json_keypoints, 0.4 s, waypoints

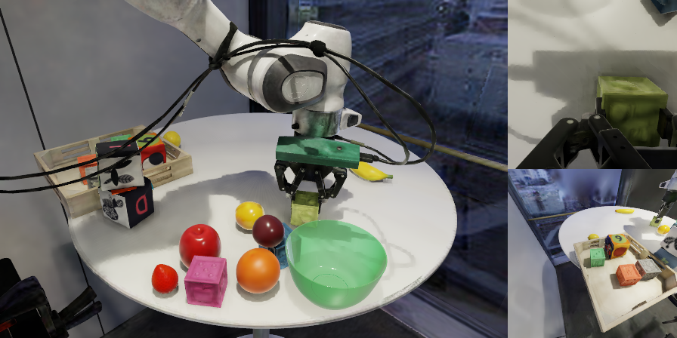R 666 -135 36, -3 2 -100, -56 83 3, 48. Camera 185 -490 448, 60 64 -48, 72 -69 0
{"arm": {"points": [670.1, -136.8, 156.1, 685.4, -163.1, 35.2, 647.5, -106.3, 37.3]}}

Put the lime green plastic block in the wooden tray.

{"arm": {"points": [669.4, -136.0, 156.1, 676.8, -146.8, 36.0, 661.4, -123.6, 36.2]}}
